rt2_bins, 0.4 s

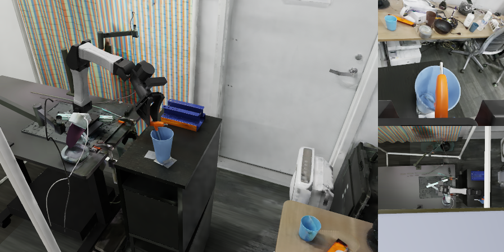R 464 -106 156, 71 -44 -55, -32 -90 30, 37. Camera 982 -1000 872, -30 76 -58, 93 38 2

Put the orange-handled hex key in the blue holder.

0 130 126 126 128 129 129 127
